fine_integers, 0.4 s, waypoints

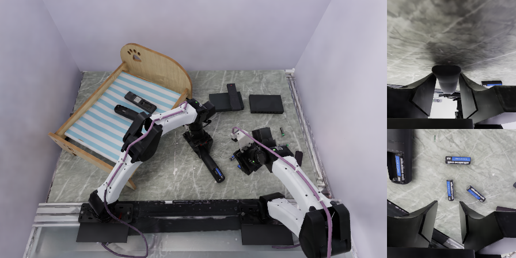R 184 -240 66, 34 29 -89, 66 -75 1, 40. L 260 -69 16, -21 -13 -97, 52 -85 0, 41. Camera -168 -15 958, 50 -1 -86, 1 -100 2
18397,-23960,6622,-27309,-10235,-6499,3953,25984,-6892,1605,29377,8208,-3601,4093

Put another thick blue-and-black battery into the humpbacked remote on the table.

18257,-24387,5226,-26297,-11139,-7075,4034,25990,-6892,1610,29381,8199,-3586,0
